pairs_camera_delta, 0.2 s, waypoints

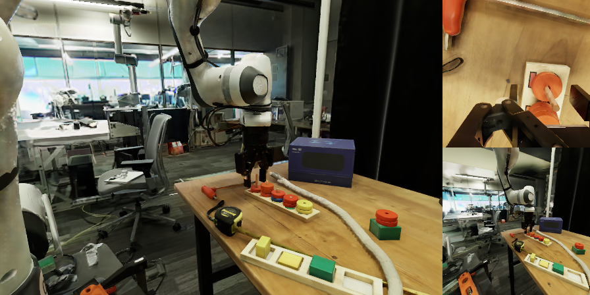R 97 100 702, 1 98 21, 75 -15 64, 57. Camera 290, -3 -98 -21

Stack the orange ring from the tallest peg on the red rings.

position x=+5 y=+11 z=+6 rotation rx=+0.1 ry=+2.2 rz=-0.1 grip=-1
